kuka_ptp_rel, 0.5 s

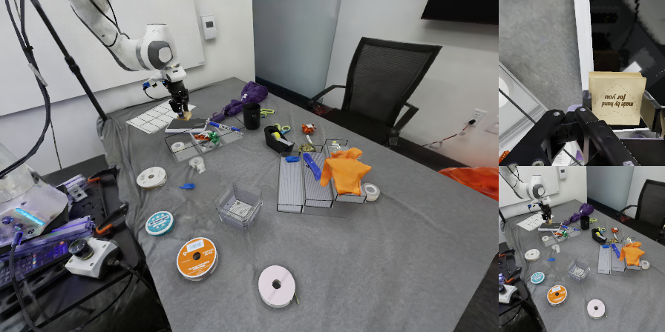R joints 1 32 22 -116 -22 145 83, 546 238 88, 0 -1 -100, 71 70 0, 51. Camera 308 -656 537, 40 62 -68, 81 -58 -6

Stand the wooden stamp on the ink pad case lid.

PTP_REL {A1 1.77, A2 4.59, A3 -0.50, A4 3.90, A5 -1.92, A6 0.22, A7 -2.44}
GRIP(11.2)
